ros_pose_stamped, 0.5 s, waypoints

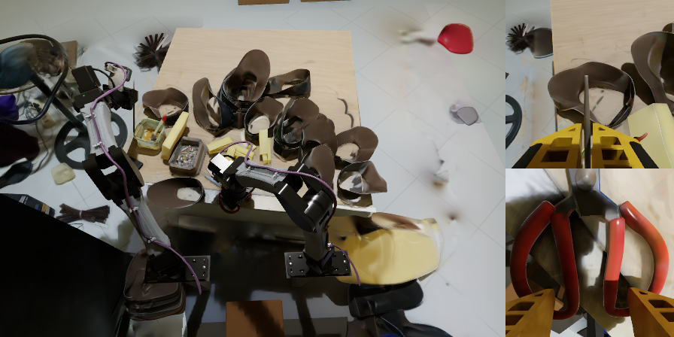R 234 29 22, 8 7 -99, 70 -71 1, 55. L 566 381 217, 75 -27 -60, -34 -94 0, 4. Camera -145 -29 963, 47 0 -88, -4 -100 -2
right_pose: {position: {x: 0.2343, y: 0.0289, z: 0.0224}, orientation: {x: -0.923, y: -0.380, z: -0.050, w: 0.017}}
right_gripper: {position: 0.0550}
left_pose: {position: {x: 0.5659, y: 0.3808, z: 0.2172}, orientation: {x: 0.881, y: -0.155, z: 0.441, w: 0.078}}
left_gripper: {position: 0.0040}

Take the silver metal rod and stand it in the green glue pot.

right_pose: {position: {x: 0.2343, y: 0.0284, z: 0.0144}, orientation: {x: -0.923, y: -0.380, z: -0.053, w: 0.022}}
right_gripper: {position: 0.0552}
left_pose: {position: {x: 0.5724, y: 0.3740, z: 0.1638}, orientation: {x: 0.870, y: -0.153, z: 0.459, w: 0.091}}
left_gripper: {position: 0.0000}
